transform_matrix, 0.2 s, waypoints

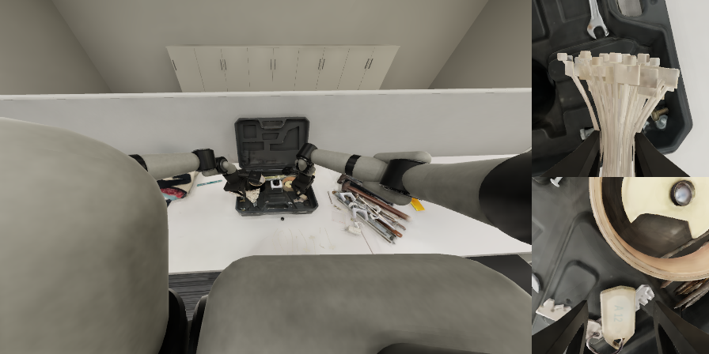R 528 -113 38, 0 1 -100, 77 -64 -1, 45. L 469 147 109, 0 -34 -94, -97 22 -7, 22. Base. Camera 66 61 607, 71 -1 -71, -1 -100 0
right matrix: 0.643 0.765 -0.004 0.528 0.765 -0.643 0.013 -0.113 0.007 -0.011 -1.000 0.038; gripper: 0.045
left matrix: -0.230 -0.973 -0.004 0.469 -0.916 0.219 -0.335 0.147 0.327 -0.073 -0.942 0.109; gripper: 0.022
base: 0.000 0.000 0.000

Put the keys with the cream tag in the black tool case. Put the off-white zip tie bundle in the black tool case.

right matrix: 0.630 0.776 0.011 0.525 0.776 -0.630 0.021 -0.112 0.023 -0.005 -1.000 0.069; gripper: 0.052
left matrix: -0.231 -0.973 -0.004 0.478 -0.916 0.219 -0.336 0.126 0.328 -0.074 -0.942 0.108; gripper: 0.000
